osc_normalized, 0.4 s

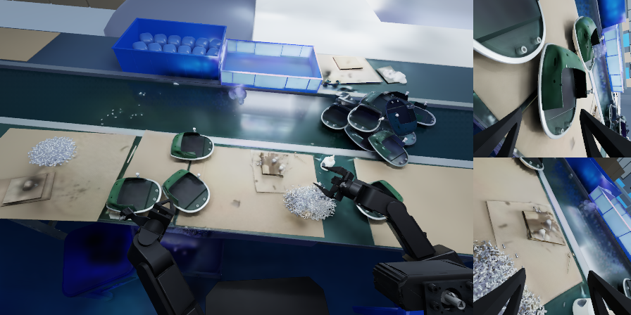R 457 -147 126, 71 59 -38, 69 -47 56, 64. L 367 400 82, 84 -13 -53, 42 -46 78, 64. Camera 91 206 775, 57 -6 -82, -5 -100 5

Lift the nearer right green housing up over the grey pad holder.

[0.000, 0.000, 0.000, 0.000, 0.000, 0.000, -0.31, 0.158, -0.023, -0.115, -0.020, 0.010, 0.028, -0.29]
